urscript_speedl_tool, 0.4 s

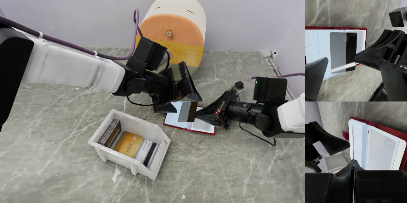R 152 460 362, -71 43 56, 44 89 -13, 0. L 110 434 381, 74 58 34, 65 -75 -15, 91. Camera 501, 2 75 66, 100 -3 0

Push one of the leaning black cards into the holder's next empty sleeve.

speedl(in_tool([-0.007, -0.002, 0.018, 0.12, 0.01, 0.05]), a=5) # right
rq_move(255) # right
speedl(in_tool([0.001, -0.001, -0.002, 0.00, 0.00, 0.00]), a=5) # left
rq_move(1) # left
